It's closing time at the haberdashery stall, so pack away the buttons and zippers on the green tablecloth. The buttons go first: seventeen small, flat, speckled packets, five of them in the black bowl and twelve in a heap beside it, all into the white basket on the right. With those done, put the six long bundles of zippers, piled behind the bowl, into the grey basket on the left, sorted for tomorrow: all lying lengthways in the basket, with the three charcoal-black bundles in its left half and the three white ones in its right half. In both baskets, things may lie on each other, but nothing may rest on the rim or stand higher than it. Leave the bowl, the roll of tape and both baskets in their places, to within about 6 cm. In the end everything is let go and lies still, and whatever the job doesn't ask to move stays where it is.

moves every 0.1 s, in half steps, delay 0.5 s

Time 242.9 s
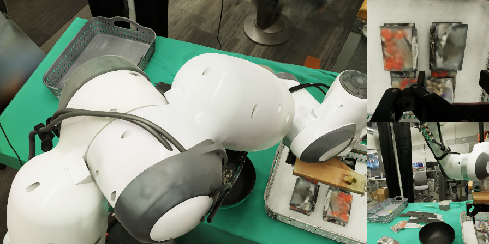C555 R578712357505600498407505535071e486587305

R304504507495490494500
R310512506495476492500
R318520507497450492500
R326526511497432490500
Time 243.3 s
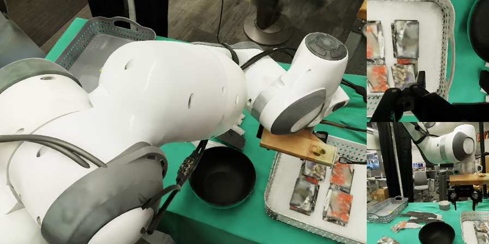C555 R556698364503600500406503535071e471580298

R338532511499416492500
R348534510499408492500
R358536511501402492500
R363538513501402492500
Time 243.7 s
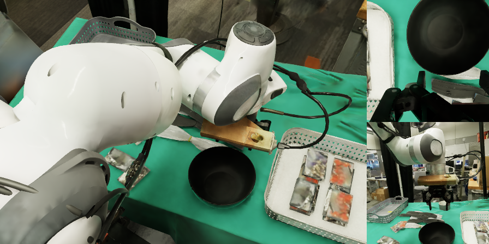C555 R527698370502600498404502527071e458577290

R361542515501400494500
R359546517501400494500
R357552519501408494500
R360556523503418494500
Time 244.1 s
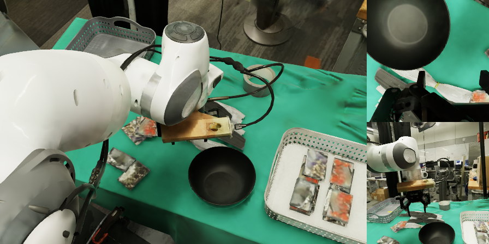C555 R502703375504600498401504485071e452577286

R372560522502440496500
R384562523502458496500
R408560520502476498500
R426560518502488496500
